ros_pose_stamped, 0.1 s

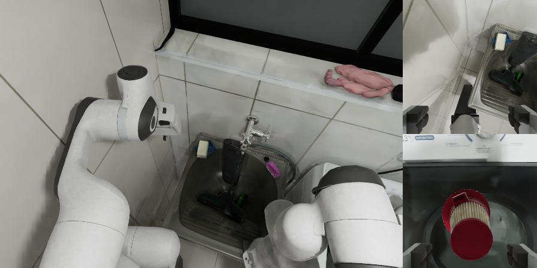R -36 -647 231, 16 -6 -99, -35 -94 0, 73. L 316 199 452, 0 1 -100, -1 -100 -1, 78. Camera -108 49 1107, 55 -2 -83, -2 -100 1
right_pose: {position: {x: -0.0363, y: -0.6467, z: 0.2313}, orientation: {x: 0.980, y: -0.177, z: 0.085, w: 0.014}}
right_gripper: {position: 0.0733}
left_pose: {position: {x: 0.3157, y: 0.1986, z: 0.4515}, orientation: {x: -1.000, y: 0.004, z: 0.000, w: 0.004}}
left_gripper: {position: 0.0780}

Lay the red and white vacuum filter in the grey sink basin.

right_pose: {position: {x: -0.0310, y: -0.6504, z: 0.2155}, orientation: {x: 0.981, y: -0.176, z: 0.084, w: 0.015}}
right_gripper: {position: 0.0780}
left_pose: {position: {x: 0.3159, y: 0.1985, z: 0.4514}, orientation: {x: -1.000, y: 0.004, z: 0.000, w: 0.004}}
